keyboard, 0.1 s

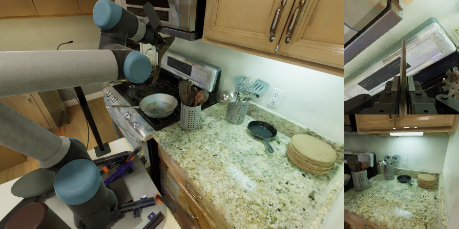R -42 150 736, 49 40 77, 43 66 -61, 6. Camera 664, 0 59 80, 100 0 0

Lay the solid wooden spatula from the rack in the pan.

> d3 f7 w6 i1 e1 j2 x6
